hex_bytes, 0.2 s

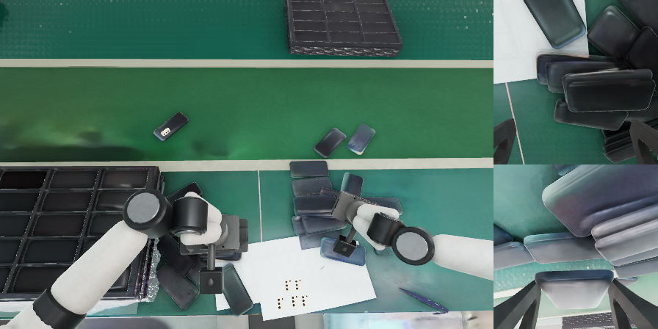R 289 685 224, 16 86 49, -93 -3 37, 53. L -56 615 114, 0 100 -3, -100 0 -2, 90. Camera 754, 2 89 45, 100 -2 0

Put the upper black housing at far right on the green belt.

7B888583D80080080088780080080080080080001E
